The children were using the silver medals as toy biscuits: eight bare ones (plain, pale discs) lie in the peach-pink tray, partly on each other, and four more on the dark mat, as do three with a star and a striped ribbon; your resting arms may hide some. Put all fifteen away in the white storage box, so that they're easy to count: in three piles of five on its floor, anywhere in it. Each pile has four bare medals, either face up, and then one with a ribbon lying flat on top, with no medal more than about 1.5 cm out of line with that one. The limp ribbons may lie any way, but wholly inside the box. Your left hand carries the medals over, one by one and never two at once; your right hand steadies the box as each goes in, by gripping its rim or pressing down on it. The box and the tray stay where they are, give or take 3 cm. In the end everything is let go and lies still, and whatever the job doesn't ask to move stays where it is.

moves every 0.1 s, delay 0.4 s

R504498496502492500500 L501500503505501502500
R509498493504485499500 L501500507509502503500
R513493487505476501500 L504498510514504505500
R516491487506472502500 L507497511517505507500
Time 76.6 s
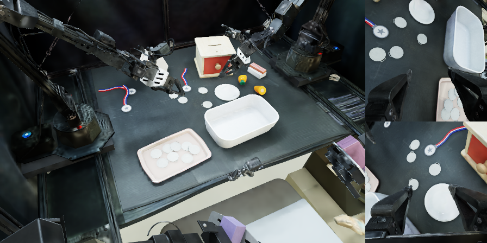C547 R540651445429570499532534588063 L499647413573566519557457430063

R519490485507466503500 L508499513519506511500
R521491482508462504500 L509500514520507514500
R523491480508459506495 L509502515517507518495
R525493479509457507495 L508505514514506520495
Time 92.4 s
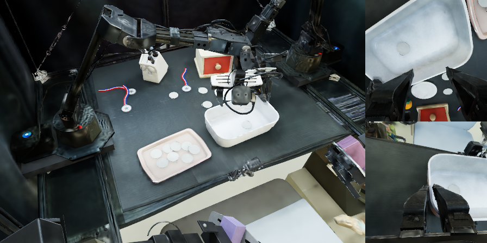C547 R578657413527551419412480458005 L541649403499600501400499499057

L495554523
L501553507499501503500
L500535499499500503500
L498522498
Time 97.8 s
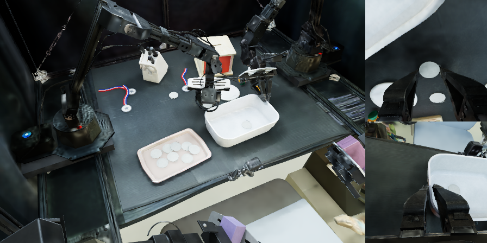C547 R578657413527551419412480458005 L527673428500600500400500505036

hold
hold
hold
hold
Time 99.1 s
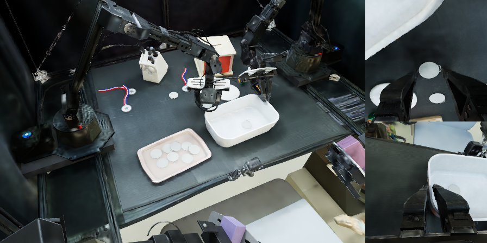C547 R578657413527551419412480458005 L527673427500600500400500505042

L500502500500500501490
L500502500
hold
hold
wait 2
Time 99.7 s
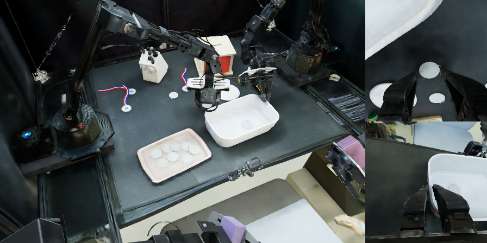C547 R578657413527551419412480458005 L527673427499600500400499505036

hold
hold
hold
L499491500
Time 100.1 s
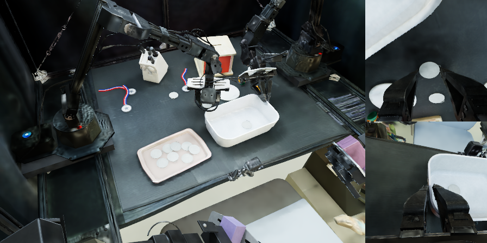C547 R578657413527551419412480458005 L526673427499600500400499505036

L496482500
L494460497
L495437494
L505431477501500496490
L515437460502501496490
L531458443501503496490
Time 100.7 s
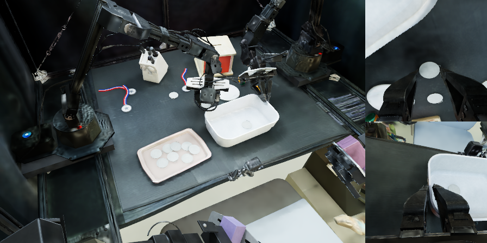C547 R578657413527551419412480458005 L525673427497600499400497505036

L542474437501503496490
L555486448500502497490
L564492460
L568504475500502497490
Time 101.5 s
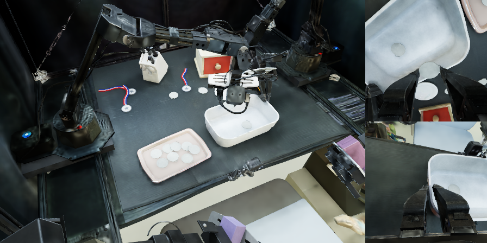C547 R578657413527551419412480458005 L544652403497600500400497506036

L510522495500501497490
L507507497
L505498496
L504493496
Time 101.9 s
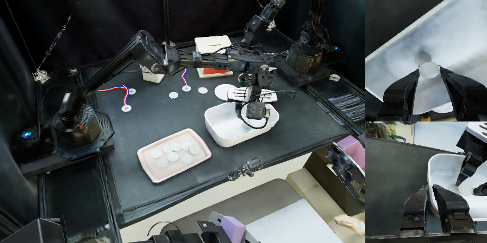C547 R578657413527551419412480458005 L558666401497600500400497506036

L503493496
L503493496
L502494497
L502493498
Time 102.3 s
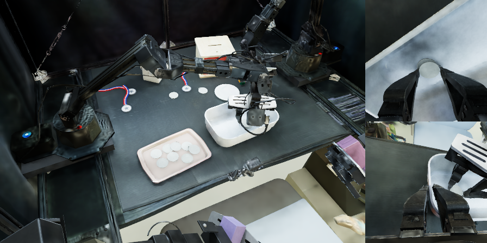C547 R578657413527551419412480458005 L559671401498600500400498506036

L502492499
L502493499
L502493500
L502495499
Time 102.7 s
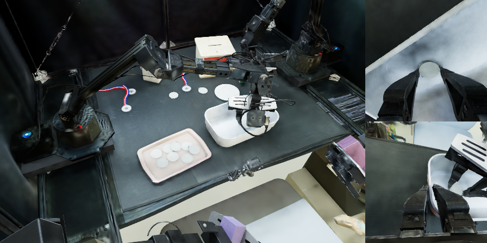C547 R578657413527551419412480458005 L560672400498600500400498507036

L502495500
L501497500
L501498500
L502498501
L501498501
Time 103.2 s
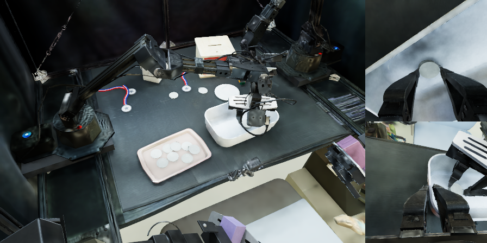C547 R578657413527551419412480458005 L560671400499600500400499507036

hold
hold
L501503501
L501506500
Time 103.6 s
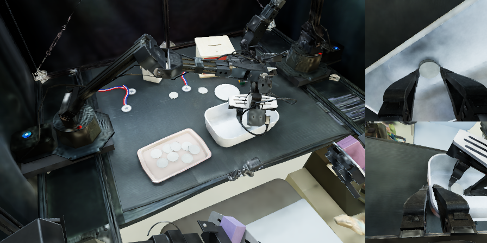C547 R578657413527551419412480458005 L560670400499600500400499507036

L500506500500500500514
L498506501500500501512
L497507499500500502508
L497506499
L497507500
L497507500
L498494500
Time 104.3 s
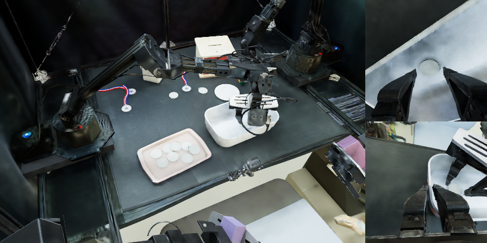C547 R578657413527551419412480458005 L561670400501600500400501507046

L498483500500499501500
L491459503500493500500
L484438507500488500500
L462442515500483499512
L440463523500480501512
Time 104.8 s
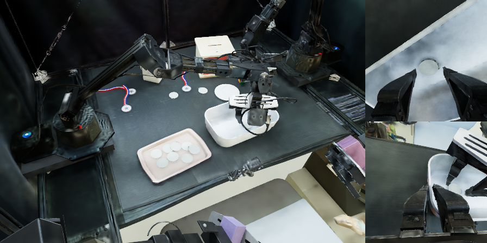C547 R578657413527551419412480458005 L560669400499600500400499507047

L430483537500477500507
L427495544500475500500
L438501556500475500500
L449502566500476501500
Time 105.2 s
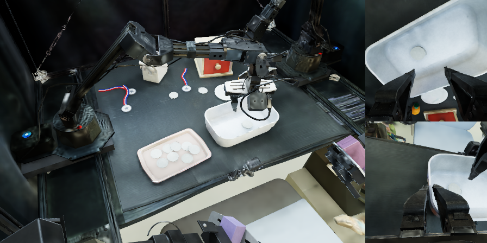C547 R578657413527551419412480458005 L552653401499600500400499492054

L465507575500477501500
L477510580500478501500
L488529570500483501500
L497549558499488502500
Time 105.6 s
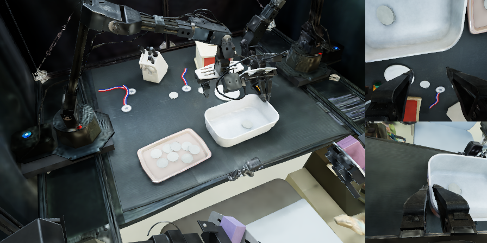C547 R578657413527551419412480458005 L529649416500600500407500464058

L502554535499494502500
L504548518
L502531507
L500518503
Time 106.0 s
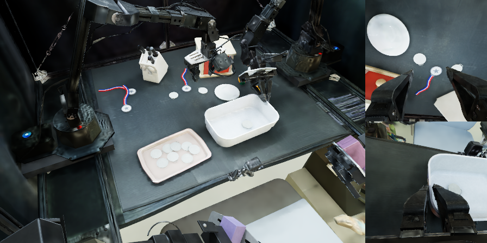C547 R578657413527551419412480458005 L522653442500600500418500443058

L499509503
L498509501
L499508501
L498509501
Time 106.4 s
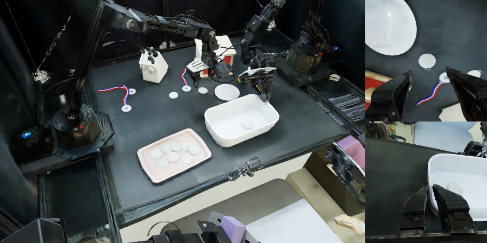C547 R578657413527551419412480458005 L523665448499600500420500440058

L499506502
L499503502
L499502502
hold
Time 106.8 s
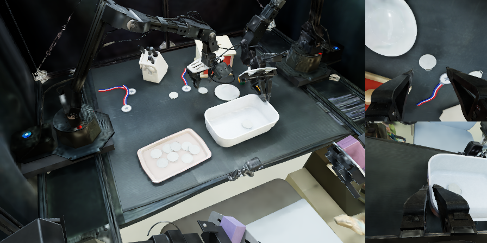C547 R578657413527551419412480458005 L523666448499600500420499440058

hold
hold
hold
hold
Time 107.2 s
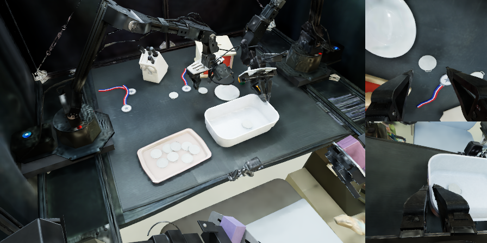C547 R578657413527551419412480458005 L523667448498600500420499440058

L499506500
L500511500
L499514500
L499510499
L497510499
L497510499
L497508498
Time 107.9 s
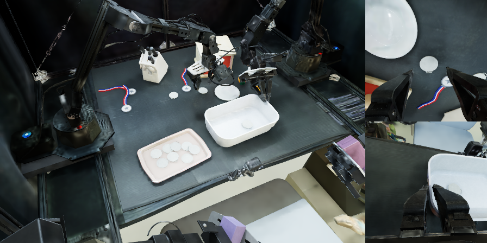C547 R578657413527551419412480458005 L523669449499600500420499440058

L497508498
L497508498
L496508498
L496507498
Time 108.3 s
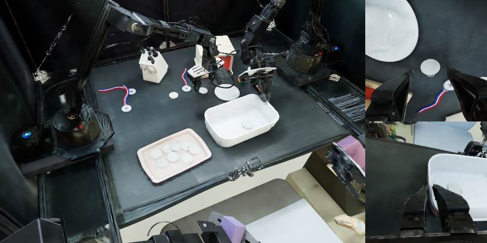C547 R578657413527551419412480458005 L524671449499600500420499440058

L496505497500500501467
L498502498500500500467
L497501498499500501479
L497502498499500501490
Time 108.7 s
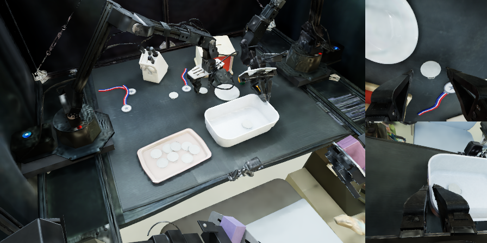C547 R578657413527551419412480458005 L524673449499600500420499440058

L497502497499500501490
L498501498500500500490
L498501498
L498501498
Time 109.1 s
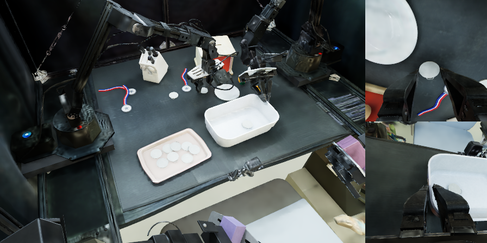C547 R578657413527551419412480458005 L523673449499600500420500440036

L498501497
L498502498
L499501498
hold
L499501498
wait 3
L498490498
L496480498
L495459492500503500490
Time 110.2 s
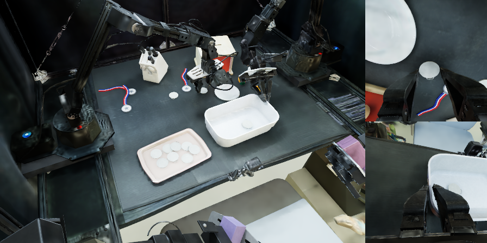C547 R578657413527551419412480458005 L523673449499600500420500440036

L497440486501507498490
L502436467501512497490
L505442450501514497490
L514462434501517498490
L519477427501518498490
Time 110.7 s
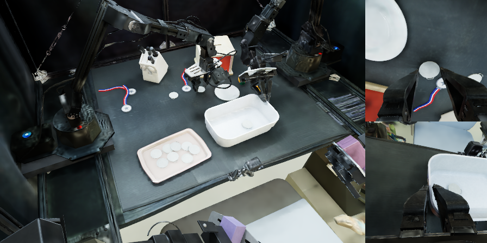C547 R578657413527551419412480458005 L520670447496600499420496441036

L532488430501518498490
L542491436500517498490
L558492451501516497490
L567497460500515498490
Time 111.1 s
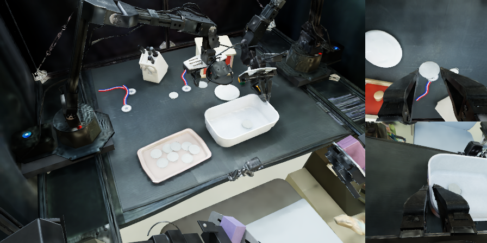C547 R578657413527551419412480458005 L521653433497600499412497452036

L572504469500514497490
L572512473500513497490
L552530481501509497490
L534542487501506497490
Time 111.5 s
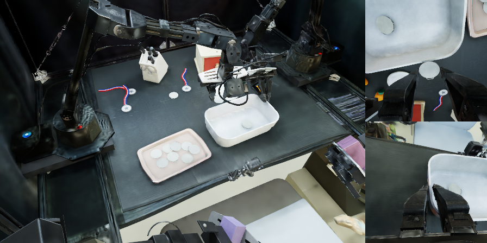C547 R578657413527551419412480458005 L534651410497600500404497472036

L519536494500503497490
L511527499
L508510500
L506503500
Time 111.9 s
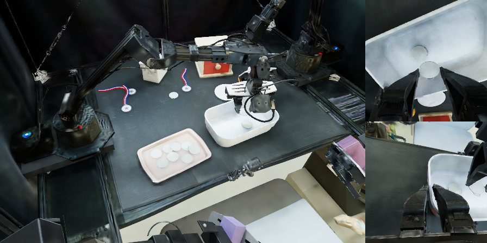C547 R578657413527551419412480458005 L556660401497600500401498487036

L504498500
L503498499
L504496500
L504496500
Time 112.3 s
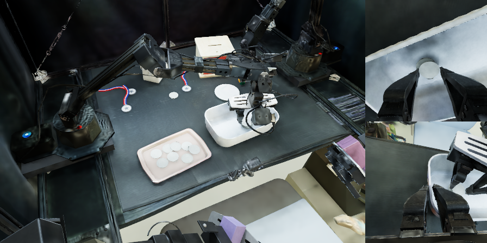C547 R578657413527551419412480458005 L559669400499600500401499488036

L504496500
L504496500
L503497500
L502498500
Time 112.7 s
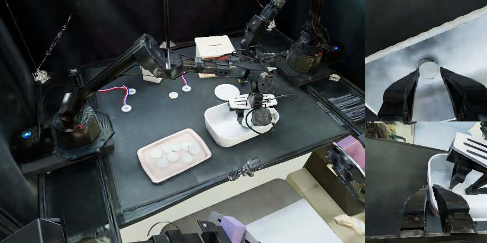C547 R578657413527551419412480458005 L559670400499600500401499489036

L501498499
hold
hold
hold
